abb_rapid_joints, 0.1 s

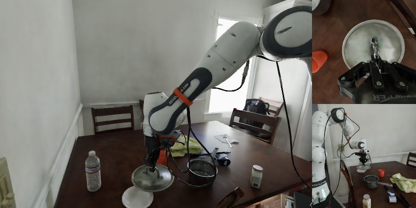R joints 6 19 2 -122 1 142 -5, 567 87 145, -2 1 -100, -24 97 1, 13. Camera 179 566 581, 61 -77 -22, -78 -62 3
MoveAbsJ [6.4,19.2,2.2,-121.7,0.7,141.6,-5.0], vmax, fine, tool0;
g_MoveTo 12.7;

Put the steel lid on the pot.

MoveAbsJ [5.3,12.5,-0.5,-129.8,1.5,144.1,1.1], vmax, fine, tool0;
g_MoveTo 0.0;
